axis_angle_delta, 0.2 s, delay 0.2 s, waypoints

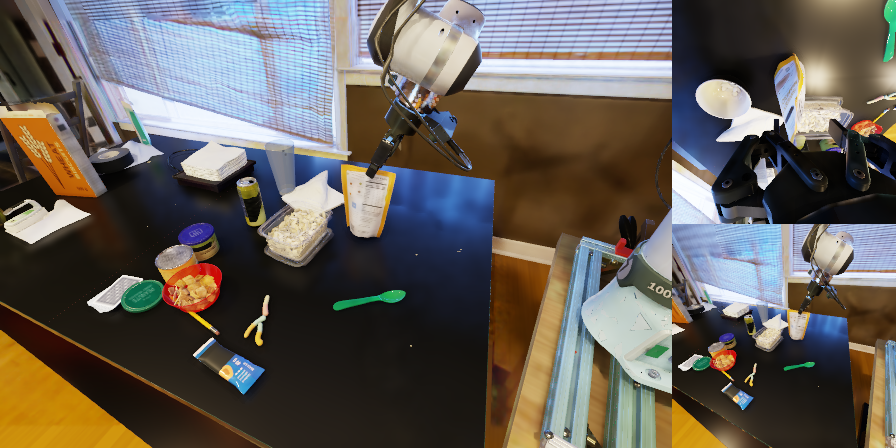R 530 -92 197, 39 19 -90, -24 97 10, 70. Camera 195 479 528, 51 -62 -60, -80 -60 -5

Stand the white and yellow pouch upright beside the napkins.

position: 2.4 0.1 -3.4; rotation: -0.97 0.15 -0.20 0.9; gripper: 6.8
